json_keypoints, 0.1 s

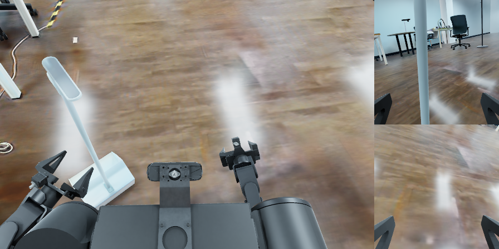R 445 -235 308, 93 -1 -37, 10 -95 29, 99. L 269 298 503, 84 -51 15, -50 -86 -13, 99. Camera -114 -12 1151, 63 -2 -78, -3 -100 1
{"right": {"points": [333.0, -233.5, 352.2, 438.5, -177.8, 291.1, 450.7, -291.4, 325.2]}, "left": {"points": [167.9, 359.5, 484.8, 239.5, 246.7, 495.1, 299.0, 348.9, 510.5]}}

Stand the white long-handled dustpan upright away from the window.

{"right": {"points": [333.0, -233.5, 352.2, 438.5, -177.9, 291.3, 450.8, -291.2, 325.2]}, "left": {"points": [174.2, 376.7, 490.7, 246.9, 264.3, 498.6, 305.6, 366.8, 515.1]}}
